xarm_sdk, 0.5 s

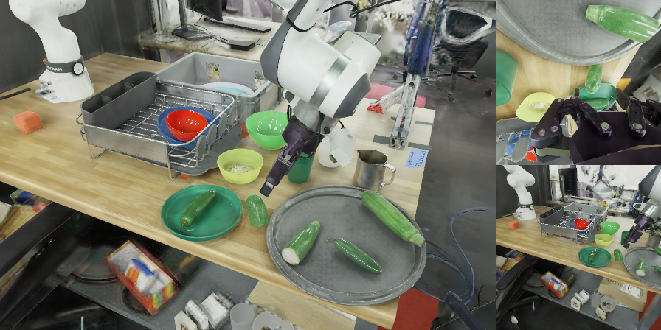R 546 59 97, 13 43 -89, -72 66 21, 70. Camera -47 369 602, 76 -33 -56, -40 -92 0
arm.set_servo_cartesian([545.7, 58.6, 96.6, 166.6, 23.6, -137.8])
arm.set_gripper_position(673)

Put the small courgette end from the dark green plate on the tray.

arm.set_servo_cartesian([538.8, 57.1, 97.2, 167.6, 24.0, -137.3])
arm.set_gripper_position(668)
